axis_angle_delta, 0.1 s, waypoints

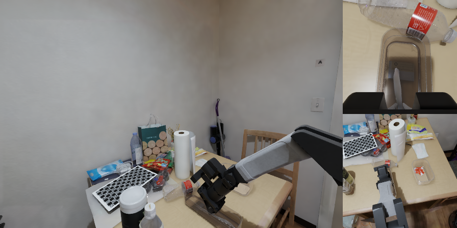R 479 29 25, 58 0 -82, 12 -99 8, 9. Camera 164 455 525, 79 -60 -14, -61 -79 -4

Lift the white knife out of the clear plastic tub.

position: -0.1 0.0 5.0; rotation: -0.16 0.97 -0.19 1.4; gripper: 0.0
